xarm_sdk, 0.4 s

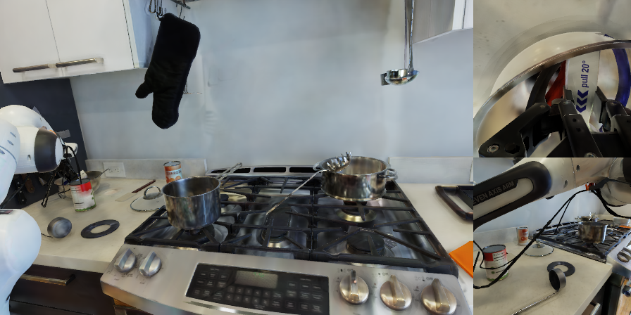R 481 763 53, 37 31 -88, -11 95 29, 25. Camera -10 -569 426, 76 60 -25, 60 -79 -9
arm.set_servo_cartesian([480.6, 762.6, 53.3, 161.6, 22.7, 179.3])
arm.set_gripper_position(241)

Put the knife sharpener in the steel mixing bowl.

arm.set_servo_cartesian([484.7, 766.4, 50.7, 161.8, 23.0, 180.7])
arm.set_gripper_position(0)
